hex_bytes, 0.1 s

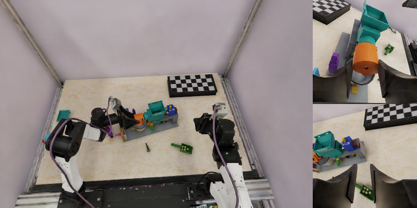R 201 758 427, -26 30 92, 94 31 16, 30. L -113 854 488, 95 0 31, 28 -38 -88, 53. Camera 983, 0 83 56, 100 0 0

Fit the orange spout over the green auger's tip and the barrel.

800800800800800800A9A800800800800800800DF0
